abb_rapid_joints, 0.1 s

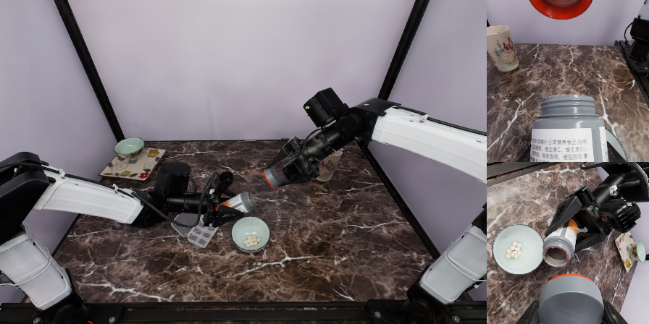R joints 40 92 87 -53 -40 -101, 244 -82 254, -7 76 -64, 53 57 63, 50. L joints -47 95 42 32 33 11, 228 16 151, 12 -95 -29, -99 -13 2, 52. Camera -176 -1 655, 76 0 -65, 0 -100 -1
T_ROB_R: MoveAbsJ [40.4,91.7,86.9,-53.1,-40.3,-101.2], vmax, fine, tool0;
T_ROB_R: g_MoveTo 50.0;
T_ROB_L: MoveAbsJ [-47.3,94.6,41.7,32.1,33.4,11.3], vmax, fine, tool0;
T_ROB_L: g_MoveTo 51.6;

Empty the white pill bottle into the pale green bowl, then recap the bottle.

T_ROB_R: MoveAbsJ [42.8,93.9,85.4,-47.4,-38.5,-101.3], vmax, fine, tool0;
T_ROB_R: g_MoveTo 39.0;
T_ROB_L: MoveAbsJ [-46.0,100.4,39.0,52.1,36.7,5.8], vmax, fine, tool0;
T_ROB_L: g_MoveTo 40.5;
